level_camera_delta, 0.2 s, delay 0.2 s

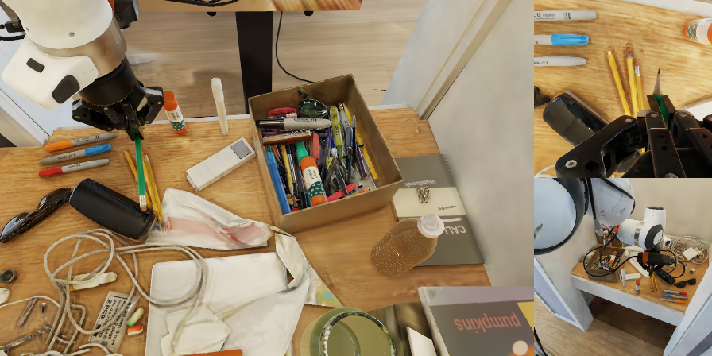R -216 447 313, -4 100 4, 97 3 26, 8. Camera 553, 0 89 45, 100 0 0

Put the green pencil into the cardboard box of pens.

R504424507502499496493
